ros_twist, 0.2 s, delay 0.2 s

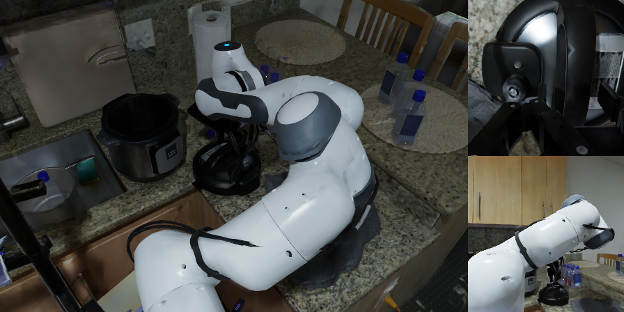R 502 365 270, -1 -1 -100, 8 100 -1, 56. Camera -139 -229 1093, 53 47 -70, 66 -75 0

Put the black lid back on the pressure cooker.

twist: {linear: {x: 0.000, y: 0.000, z: -0.025}, angular: {x: 0.00, y: 0.00, z: 0.00}}
gripper: {position: 0.056}
